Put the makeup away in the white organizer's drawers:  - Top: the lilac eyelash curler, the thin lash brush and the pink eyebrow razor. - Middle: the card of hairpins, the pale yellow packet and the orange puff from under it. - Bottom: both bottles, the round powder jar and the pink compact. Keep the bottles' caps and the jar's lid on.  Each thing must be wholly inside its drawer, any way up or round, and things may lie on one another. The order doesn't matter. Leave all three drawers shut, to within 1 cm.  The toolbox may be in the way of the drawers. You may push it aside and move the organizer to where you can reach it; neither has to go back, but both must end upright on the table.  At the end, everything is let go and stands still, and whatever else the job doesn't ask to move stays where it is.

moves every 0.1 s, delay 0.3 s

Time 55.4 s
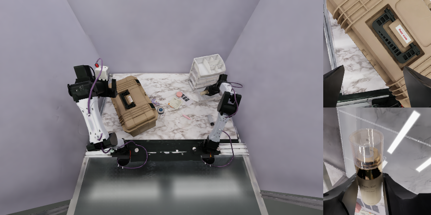C559 R603728425490588546537546420033 L421643362511571570599499485086

R495501502503498503490
R495501501502498503490
R496501501502498502490
R498499501
hold
hold
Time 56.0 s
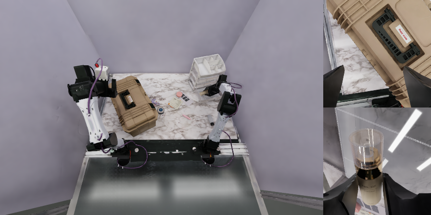C559 R602729426487587547537548421033 L421643362511571570599499485086

hold
hold
hold
R500499499500500499514
R500499499500500499511
R499494496498500500509
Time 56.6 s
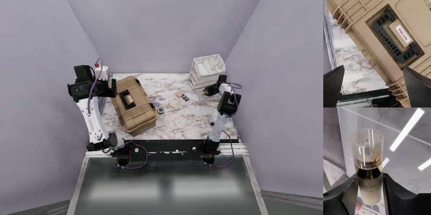C559 R601729426486587548537549421034 L421643362511571570599499485086

R499488492496500501500
R497482485493500502500
R496475479491500502500
R496458480493499501500
R498442482496498500500
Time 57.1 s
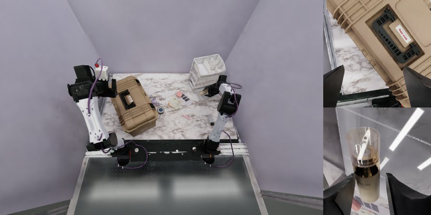C559 R601729425485588546537548421044 L421643362511571570599499485086

R502431497506494497500
R504428509515491495500
R500438497518485494500
R496450480517481493500
R493462464514480494500
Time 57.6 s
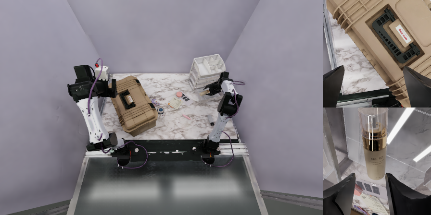C559 R600715423484588545541548422044 L421643362511571570599499485086

R492471457512480494500
R493478459510482495500
R492483460510482495506
R491485459509482496506
R491485460509482496505
